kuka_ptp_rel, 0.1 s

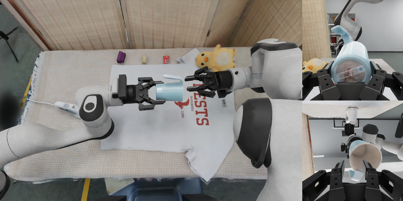R joints 4 35 -26 -112 79 65 -14, 522 -165 228, -9 100 1, -100 -9 0, 36. L joints 72 94 -78 -138 -1 159 59, 489 -49 223, 4 -100 0, -100 -4 0, 67. Camera 185 -22 842, 40 2 -92, -1 -100 -3

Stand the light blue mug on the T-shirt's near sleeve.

R: PTP_REL {A1 0.76, A2 -0.47, A3 0.56, A4 -0.70, A5 0.67, A6 1.01, A7 0.05}
R: GRIP(36.0)
L: PTP_REL {A1 -0.18, A2 -0.76, A3 -0.16, A4 0.03, A5 -2.68, A6 -0.04, A7 2.02}
L: GRIP(27.4)
